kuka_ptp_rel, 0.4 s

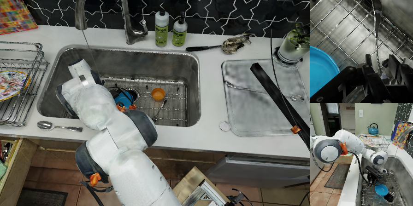R joints -7 61 -5 -66 2 103 -8, 624 -126 52, -42 2 -91, 6 100 -1, 33. Camera 134 -13 1012, 36 -32 -88, -67 -74 0

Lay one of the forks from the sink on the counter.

PTP_REL {A1 0.00, A2 0.09, A3 -0.01, A4 -1.26, A5 0.03, A6 1.33, A7 -0.06}
GRIP(32.1)
